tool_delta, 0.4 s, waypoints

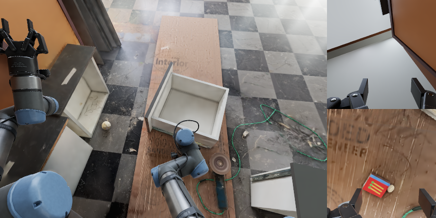R 118 959 222, 9 99 -6, 98 -8 16, 78. L -459 311 492, -9 -55 83, -96 -16 -21, 61. Camera 1091, 0 87 50, 100 0 0

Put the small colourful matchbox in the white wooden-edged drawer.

R482479539489487439499 L500500500500500500499
